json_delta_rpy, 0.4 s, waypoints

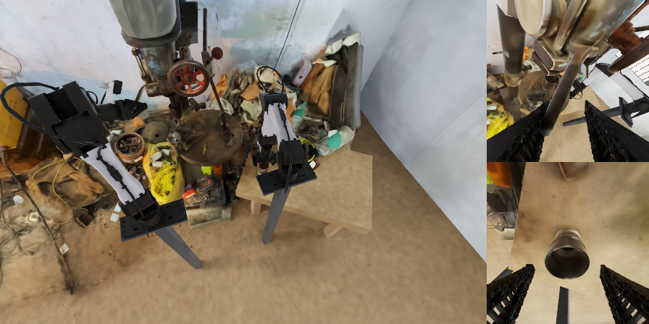R 293 -303 92, -1 1 -100, -17 -98 -1, 94. L 376 190 630, 36 -86 -36, -70 -51 50, 50. Camera -341 49 1240, 51 -18 -84, -33 -94 0

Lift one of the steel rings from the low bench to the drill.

{"right": {"position": {"x": 4.9, "y": -1.1, "z": -6.2}, "rotation": {"roll": -0.2, "pitch": -0.7, "yaw": -0.2}}, "left": {"position": {"x": -10.5, "y": -1.9, "z": 42.5}, "rotation": {"roll": -10.6, "pitch": 20.4, "yaw": 3.4}}}
